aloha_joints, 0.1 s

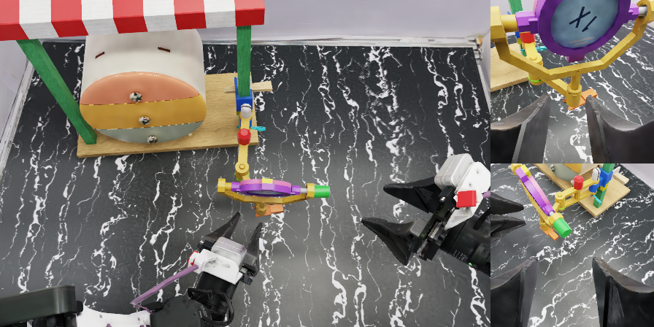R joints 0 38 47 -27 -51 -15, 214 -176 293, 59 78 -20, 80 -60 5, 56. L joints -74 93 21 83 -51 7, 220 13 168, 92 -36 13, -37 -93 3, 36. Camera -7 10 853, 44 1 -90, 3 -100 0
[-1.286, 1.625, 0.363, 1.454, -0.894, 0.128, 0.40, 0.004, 0.667, 0.820, -0.466, -0.896, -0.267, 0.63]

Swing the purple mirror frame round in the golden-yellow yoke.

[-1.232, 1.278, 0.298, 0.938, -0.811, -0.036, 0.40, 0.040, 0.726, 0.774, -0.260, -1.047, -0.272, 0.62]
